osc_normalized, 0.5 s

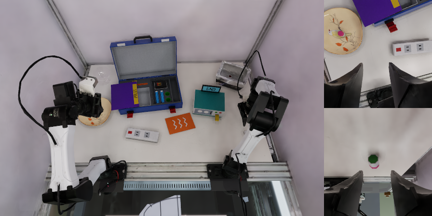R 245 -453 58, -24 -2 -97, 6 -100 1, 44. L 216 305 288, 68 -18 -71, -26 -97 -1, 40. Camera -179 -3 962, 50 3 -86, 0 -100 -3

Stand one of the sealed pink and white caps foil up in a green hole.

[0.008, 0.002, 0.006, -0.002, -0.003, 0.001, -0.06, 0.000, 0.000, 0.000, 0.000, 0.000, 0.000, 0.06]
